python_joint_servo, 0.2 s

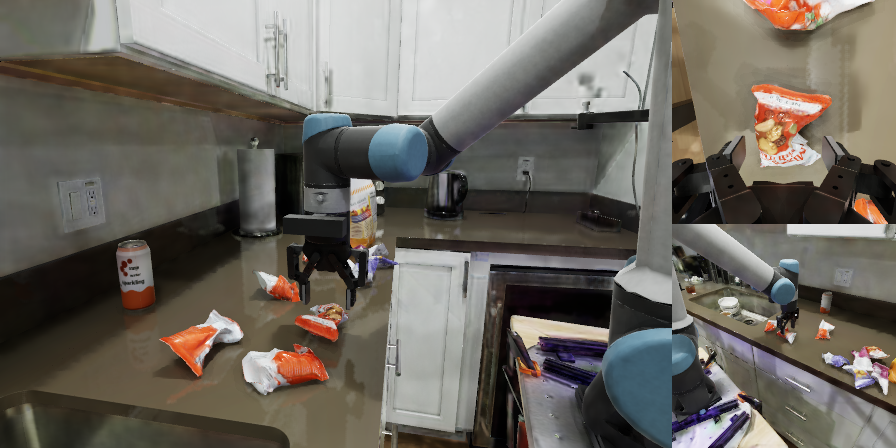R joints -199 -86 124 -128 -90 -116, 458 -19 62, -1 0 -100, 99 11 -1, 68. Camera 237 513 321, 35 -91 -21, -93 -36 1
arm.servo_j([-3.478, -1.494, 2.160, -2.228, -1.573, -2.018])
arm.gripper.move(0.068)

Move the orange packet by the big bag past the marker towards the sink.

arm.servo_j([-3.478, -1.511, 2.144, -2.200, -1.573, -2.018])
